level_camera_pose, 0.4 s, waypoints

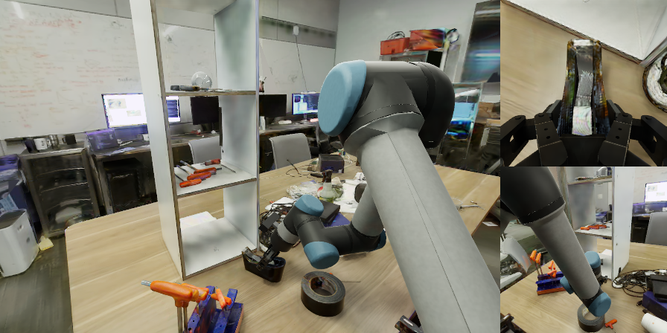R 43 561 704, -44 86 25, 51 1 86, 52. Camera 613, 0 30 96, 100 1 0
R511640426456586525551501586052

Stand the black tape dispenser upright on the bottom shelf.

R511638426456586526551500586011
